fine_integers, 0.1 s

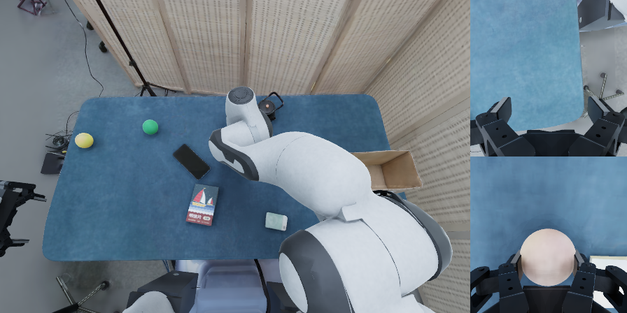R 624 29 40, 1 0 -100, 17 -99 1, 50. L 253 477 326, 0 0 -100, -100 1 0, 85. Camera 263 8 833, 36 4 -93, 11 -99 0
62398,2860,3997,31250,2606,204,5029,25347,47655,32574,22126,-22276,-16,8496

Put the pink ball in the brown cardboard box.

61942,2811,9139,31242,2567,48,1018,25344,47647,32579,22125,-22277,-17,8498
